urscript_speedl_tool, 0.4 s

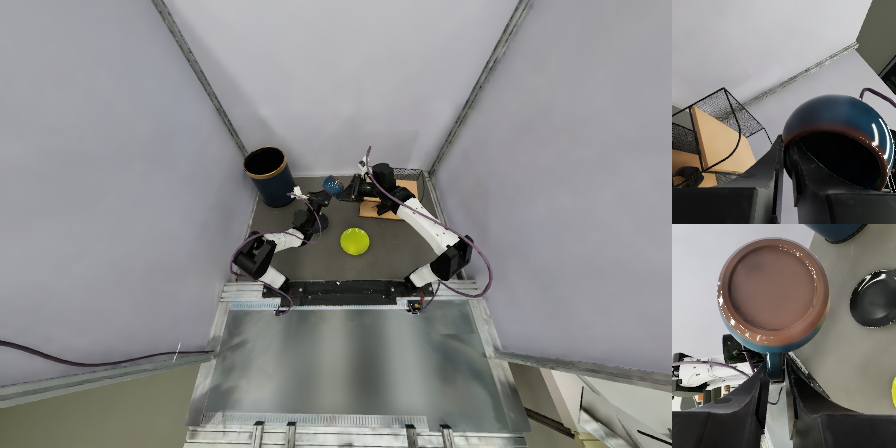R -8 606 472, -87 31 39, 44 84 32, 16. L -48 634 539, 38 -39 84, 13 -88 -47, 7. Camera 962, -4 87 49, 100 4 0

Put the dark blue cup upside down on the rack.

speedl(in_tool([-0.004, -0.003, 0.001, 0.00, -0.01, 0.00]), a=5) # right
rq_move(255) # right
speedl(in_tool([0.000, 0.000, 0.000, 0.00, 0.00, 0.00]), a=5) # left
rq_move(255) # left
